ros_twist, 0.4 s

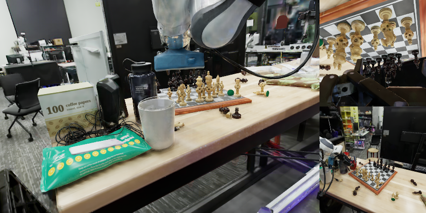R 483 158 161, 52 -47 -71, 67 74 -1, 88. Camera -70 576 275, 82 -47 -33, -52 -85 -8

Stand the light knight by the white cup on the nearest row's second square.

twist: {linear: {x: -0.001, y: 0.000, z: 0.000}, angular: {x: 0.00, y: 0.00, z: 0.00}}
gripper: {position: 0.087}
